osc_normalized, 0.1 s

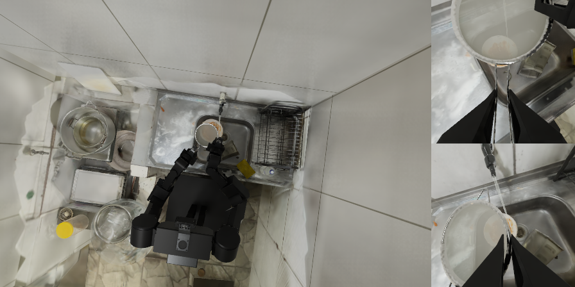R 520 -75 155, 76 1 -65, -14 -97 -18, 10. L 427 54 118, 53 -31 -79, -50 -87 0, 23. Camera 410 -85 1566, 6 1 -100, 16 -99 0

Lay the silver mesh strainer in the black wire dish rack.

[0.000, 0.000, 0.000, -0.001, -0.006, 0.001, 1.00, -0.003, -0.004, 0.000, 0.000, 0.000, 0.000, -0.03]
